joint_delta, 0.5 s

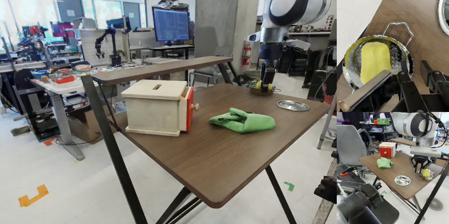R joints -21 43 5 -102 -5 144 -43, 625 -179 34, -1 1 -100, -50 87 2, 25. Camera 352 568 248, 69 -61 -39, -67 -74 -4

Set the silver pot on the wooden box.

R502502497498493507502499
